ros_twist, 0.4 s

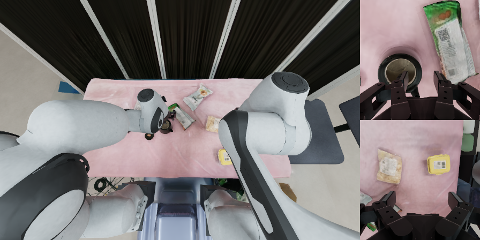R 322 -240 301, -2 -1 -100, -100 -2 2, 85. L 443 70 91, 8 -18 -98, 39 -90 19, 42. Camera 142 -28 851, 37 3 -93, 6 -100 -1

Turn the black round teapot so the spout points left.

right_twist: {linear: {x: 0.000, y: 0.000, z: 0.000}, angular: {x: 0.00, y: 0.00, z: 0.00}}
right_gripper: {position: 0.085}
left_twist: {linear: {x: 0.000, y: -0.006, z: -0.052}, angular: {x: 0.00, y: 0.00, z: 0.00}}
left_gripper: {position: 0.042}
